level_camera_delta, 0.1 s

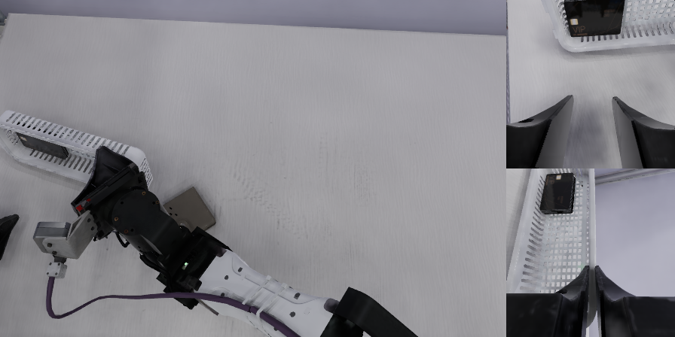R -224 617 271, -76 17 63, 3 -96 29, 8. L -415 705 213, 34 26 90, 94 0 -35, 50. Camera 752, 0 92 38, 100 0 0

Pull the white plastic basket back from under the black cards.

R499505501499500499492 L501501504500500500501
